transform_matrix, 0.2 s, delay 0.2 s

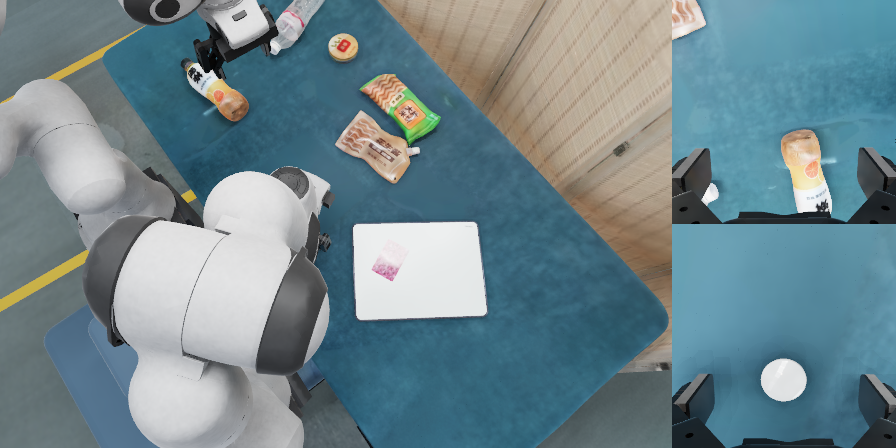R 263 -12 26, -1 0 -100, 45 -89 -1, 85. L 331 245 323, 1 1 -100, -100 2 -1, 85. Camera 172 -295 1089, 16 24 -96, 83 -56 0
right matrix: 0.895 0.446 -0.008 0.263 0.446 -0.895 0.004 -0.012 -0.005 -0.007 -1.000 0.026; gripper: 0.085
left matrix: -0.023 -1.000 0.009 0.331 -1.000 0.023 0.015 0.245 -0.015 -0.009 -1.000 0.323; gripper: 0.085

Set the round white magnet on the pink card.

right matrix: 0.898 0.440 -0.005 0.261 0.440 -0.898 0.001 -0.011 -0.004 -0.003 -1.000 0.022
